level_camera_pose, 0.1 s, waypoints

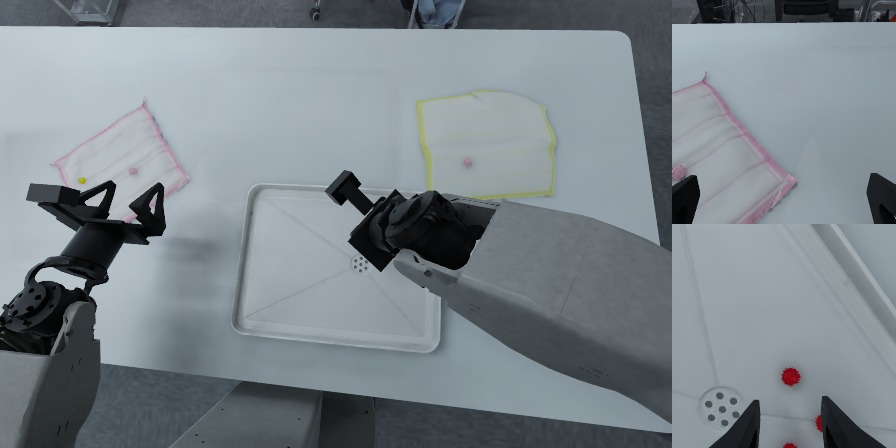R 29 463 82, -22 96 20, 67 0 74, 34. L -382 415 150, 7 37 93, 100 2 -9, 89. Camera 541, -7 98 19, 100 7 0
R507616270478596520567500574034 L405604287507537593600502491089

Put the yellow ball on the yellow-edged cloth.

R516611270479596520568500573034 L403604288509542590599502489033
